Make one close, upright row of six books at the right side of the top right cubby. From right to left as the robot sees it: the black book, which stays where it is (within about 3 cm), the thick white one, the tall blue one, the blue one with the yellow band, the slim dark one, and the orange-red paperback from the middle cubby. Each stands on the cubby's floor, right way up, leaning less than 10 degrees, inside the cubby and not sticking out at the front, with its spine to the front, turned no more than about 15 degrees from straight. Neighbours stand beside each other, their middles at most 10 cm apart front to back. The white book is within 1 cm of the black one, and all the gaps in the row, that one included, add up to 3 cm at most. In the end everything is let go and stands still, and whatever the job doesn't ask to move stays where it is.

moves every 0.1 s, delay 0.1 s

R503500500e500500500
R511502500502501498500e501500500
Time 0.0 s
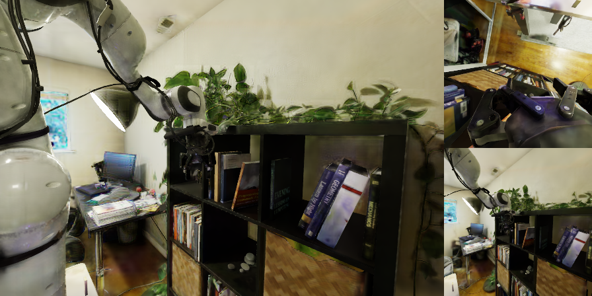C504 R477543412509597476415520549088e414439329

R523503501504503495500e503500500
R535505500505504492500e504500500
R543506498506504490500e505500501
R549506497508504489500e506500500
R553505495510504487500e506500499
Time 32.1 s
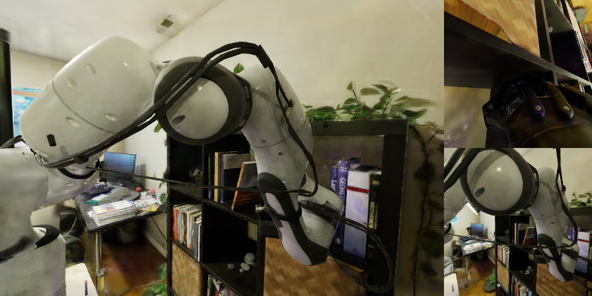C504 R548578423511563577401499515030e488485323

R512501505499501500500
R513502500499503500500
R515501495499505500500
R516502492499506500500
R520501489498508500500
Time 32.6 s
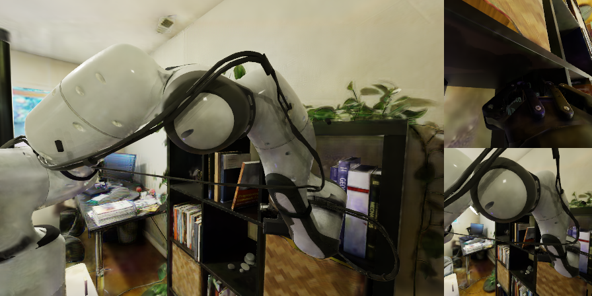C504 R553578424514564576402499519030e489487325

R523501488496511500500e497495498
R525501487495512501500
R524500487495511501500
R514501498497506501500
R503502510
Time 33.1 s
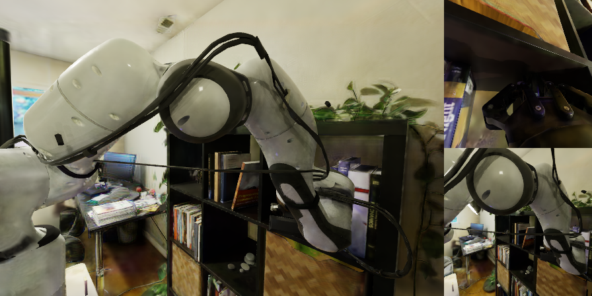C504 R564578418526568568407500536030e487484325

R498502511500500500470
R502502502500500500470
R503500496500500500472
R501501498500500500481
R502501500500501500484
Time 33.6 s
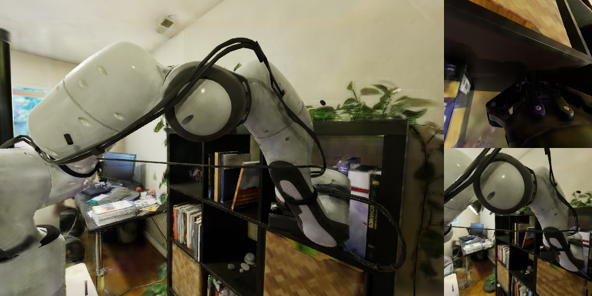C504 R564578421526569568407500536016e487484328

R502501500500501500484
R502501500500500500484
hold
hold
hold
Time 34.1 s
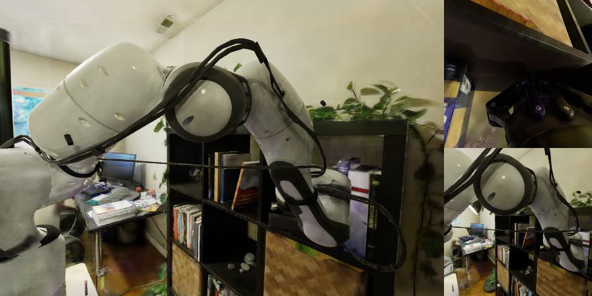C504 R564578421526568568407499537016e488484328

hold
hold
hold
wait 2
R504501497500505500490
R509501494500509500490
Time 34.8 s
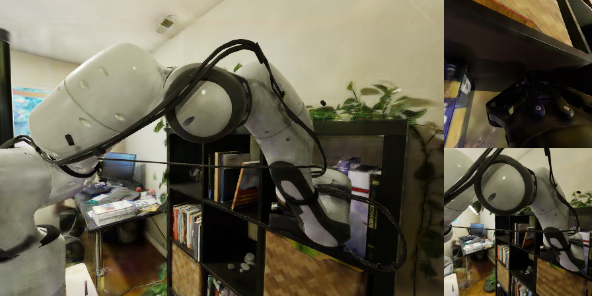C504 R565578421527568568407499537016e488484328

R512501492499511499490
R500500500500500500490
R500500500500500500490
R496500502
hold
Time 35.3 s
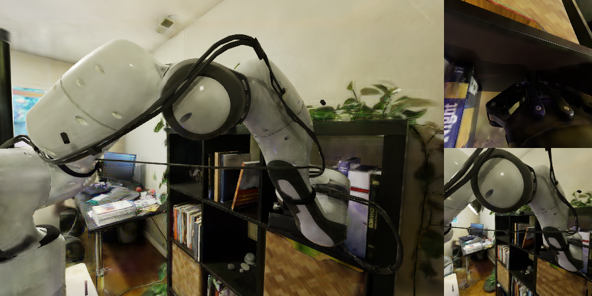C504 R567578420531568566410499543016e487483327

hold
hold
R502500499500503500490
R505500497500506500490
R508499495500507499490
R509499493499507499490
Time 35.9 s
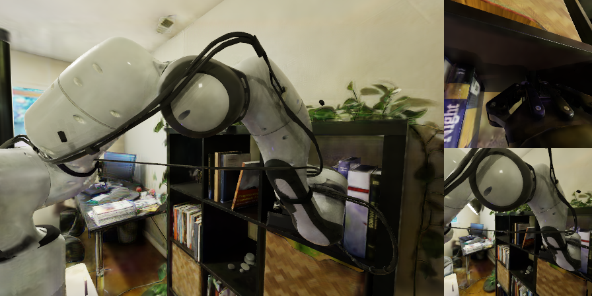C504 R568578420534568564412498548016e487482326

R509499492500507499490
R508499493500508500490
R508499493500507500490
R508499492499507499490
R509498493499508499490
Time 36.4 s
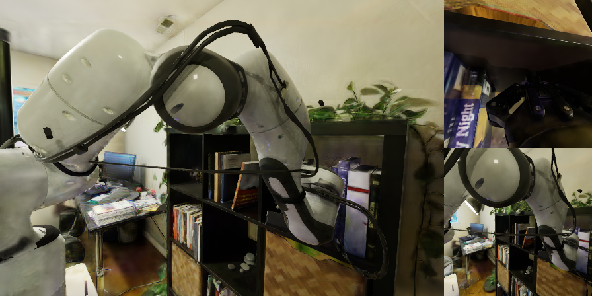C504 R572578418542568559419499559016e485480323

R508498493500508500490
R508498493500507500490
R508498493500507499490
R508498493500507499490
R507498494500507500490
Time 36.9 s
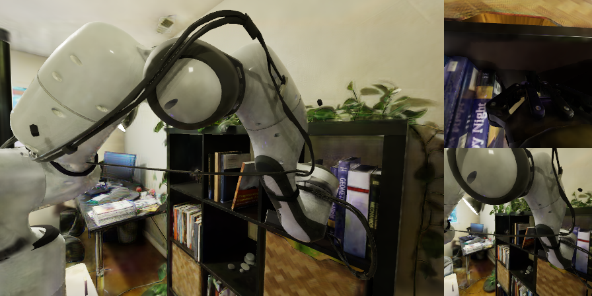C504 R576578415551569552428500569016e484479321

R508498494500507500490
R509498494500508500490
R508498494500508500490
R508498494500508500490
R508498494500508500490
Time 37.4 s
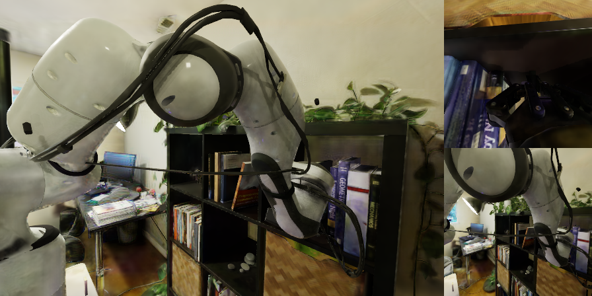C504 R580578413557569545438500579016e484478320

R508498494500508499490
R506498494500505499490
R504498494500503500490
R503498495
R502498497
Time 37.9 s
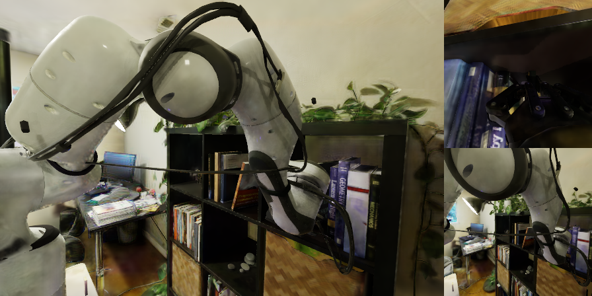C504 R583578411561569539446500584016e483477320

R500498499
R500498499
R500498499
R500498499
R500498500
R500498501
R501498501
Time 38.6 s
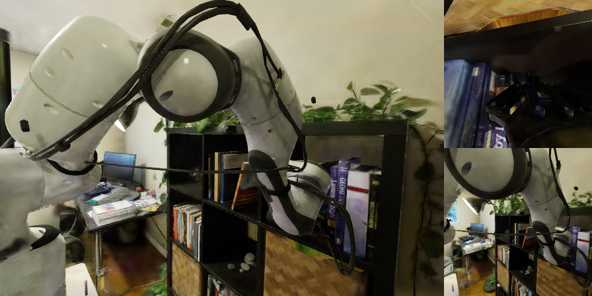C504 R583578410561569539446500584016e483477320

hold
hold
hold
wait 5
R500500500500500500514
R500500500500500500514
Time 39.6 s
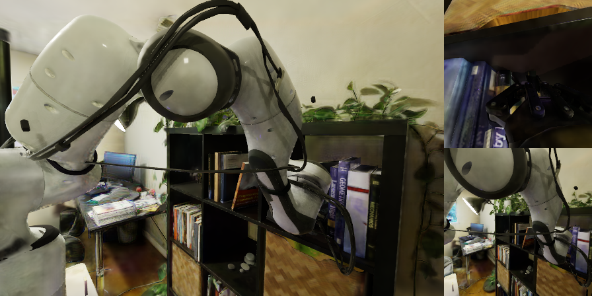C504 R584578410561569539446500584016e483476320

R500500500500500500514
R498502500500500500507
R498503499
hold
hold
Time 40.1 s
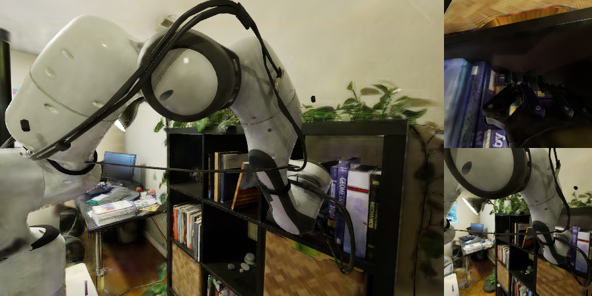C504 R584578410561568539446500584030e483476320

hold
hold
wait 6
R490496494
R480492487
R474489481499500501500
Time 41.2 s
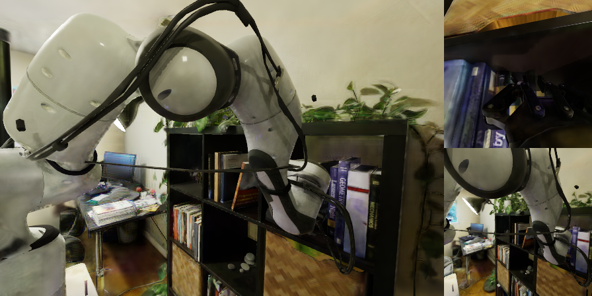C504 R581577409561568540446500584030e481475319

R475489482
R466482486497500504500
R457474485495500507500
R451465481495507507500
R450466481497513505500
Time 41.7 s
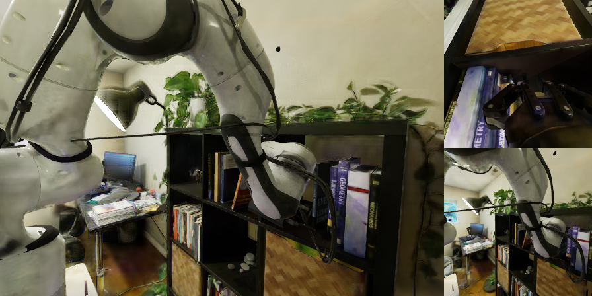C504 R564567400557574536447500585030e465458321

R445476485498514503500
R446474490499513502500
R448475511501503498500
R454481523501494496500
R475489518503494496500
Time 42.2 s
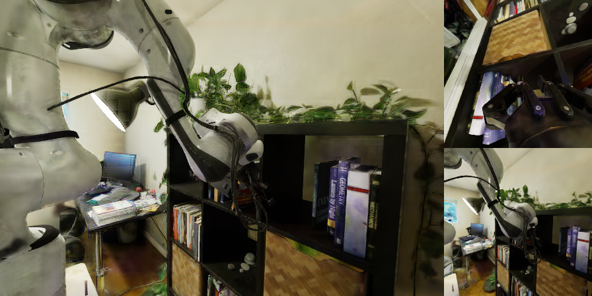C504 R536554399560576526459501591030e430441334

R477485521503493496505
R464481533503490495505
R459469540506490495500
R463467535508492498500
R469468528507492500500
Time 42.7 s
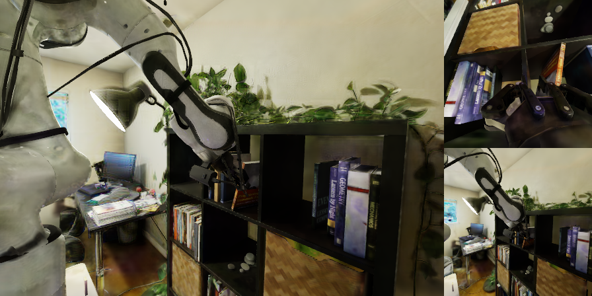C504 R518544415560569541445498584035e419440335

R471465531507491500500
R482476519505495500500
R495492504
R503503495
hold
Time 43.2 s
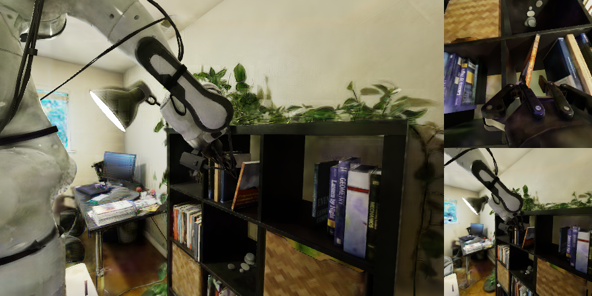C504 R509534424556566551438492578035e414439331

R499496502
R499498501
hold
hold
hold
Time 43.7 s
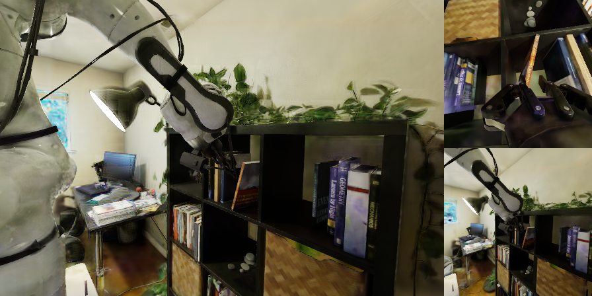C504 R509534424556565551438492578035e415439331

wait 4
R511505509502500500500
R521510519503501499500
R525514522
R521510519502500500500
R511495518501499498500
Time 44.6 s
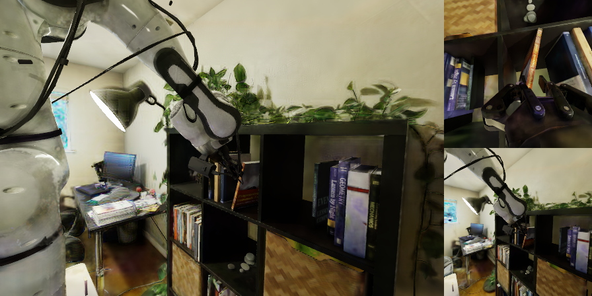C504 R516538431557564552439490579035e424440334

R503490523499499496500
R496489526497499496500
R495489526496499496500
R495488530497498496500
R500491530498497496500
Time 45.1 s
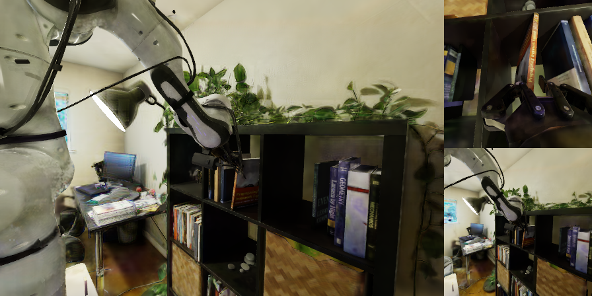C504 R516532443559561552436497577035e426441337

R512497525499498498500
R523499524
R521505518
R515508513
R508509508
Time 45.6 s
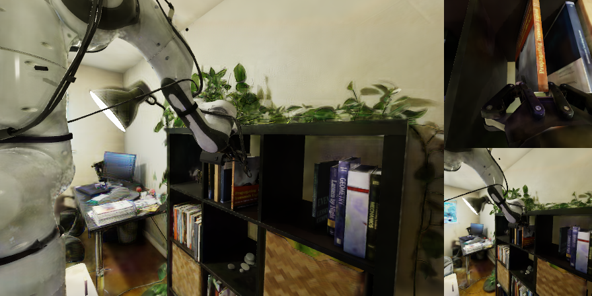C504 R523532454560561552434500575035e434443341

R505510505
R502508503
R502508501
R502509501
R502509500
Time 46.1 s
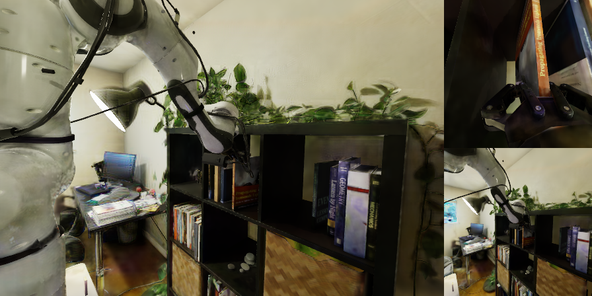C504 R524533456560560553434499575035e436444343

R501509500
R501509500
R501509500
R501509500
R501509500
R501509500
R501509500
R501509500
R501509500
R501509500499500500465
R501509500499500500465
R500509500499500501467
R498507500499500502478
R498506500499500502483
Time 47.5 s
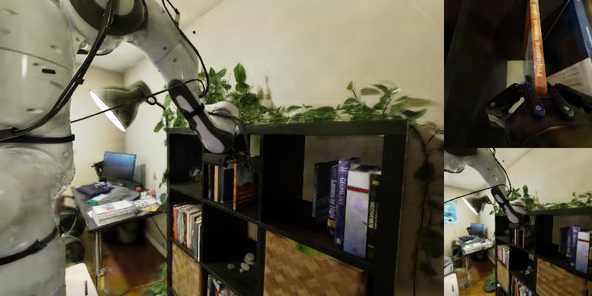C504 R525533456561559553434500575018e436444343

R498506499499500501483
R498506499500500501483
R498506499
R499506499
R499506500
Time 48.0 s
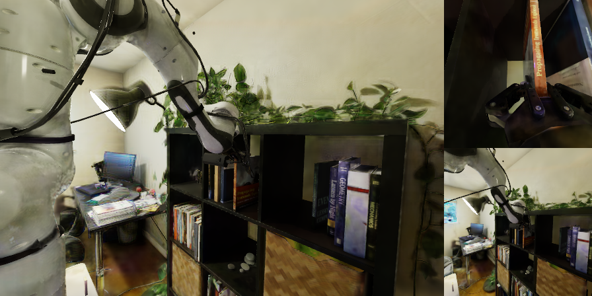C504 R525533456561560552434500575018e436444342

R499506500
R494496497
R490487495
R476482486500501501490
R469480479500504499490
R478489485500503499490
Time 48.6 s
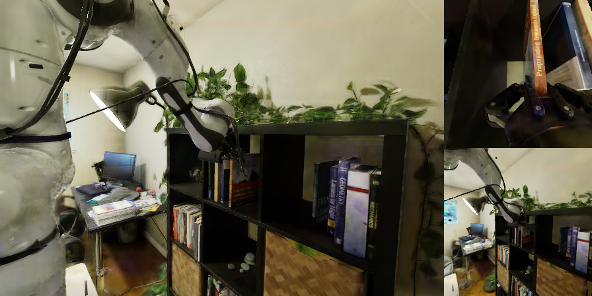C504 R519529452560561552435499576018e430442340

R493495496
R506498505
R505498503
R500495502
R500495502
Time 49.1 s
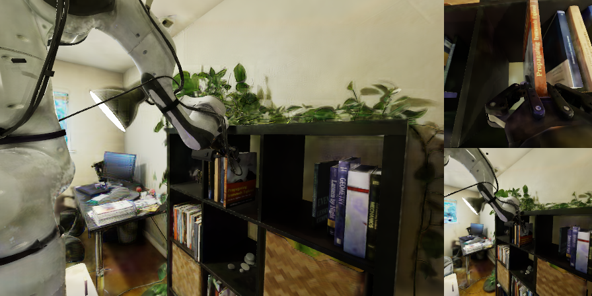C504 R515528450561561550437500577018e424441337

R500497501
hold
hold
hold
hold
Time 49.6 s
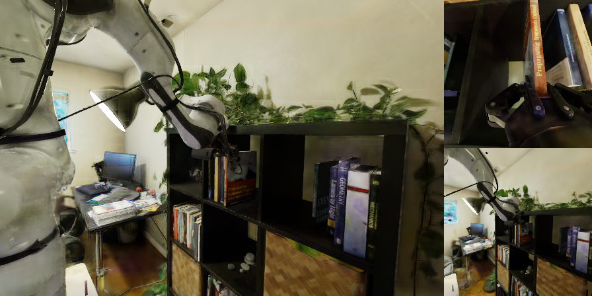C504 R515527450562560550437500577018e422440336

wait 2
R495499476499497501490
R489498451498494501490
R486497432497492502490
R485497436497493502490
R485498444498493503490
R486498441497493502490
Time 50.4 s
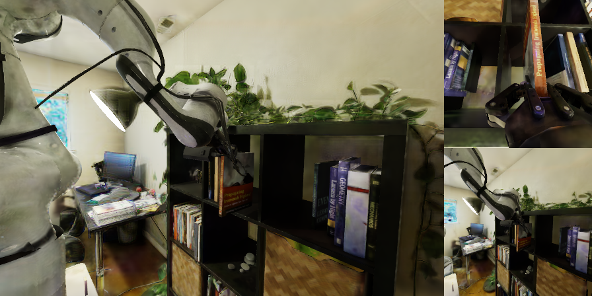C504 R510526425554564554428501570018e409439329

R487496440498493502490
R488496440498493502490
R508496446501500502490
R527494450504507502490e509499484
R545498468504508500490e530497483
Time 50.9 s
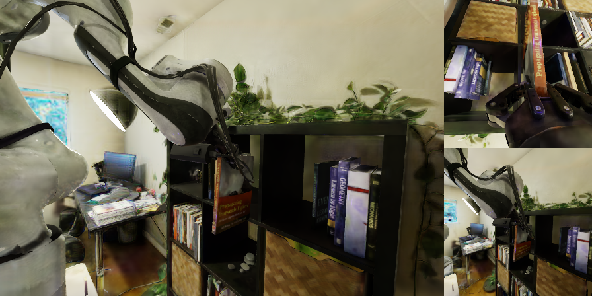C504 R509524394549567555425500566018e402440325

R552502482504505499490
R560505498504503497490
R560505504505501496490
R558505515503500496490
R556503523502499497490
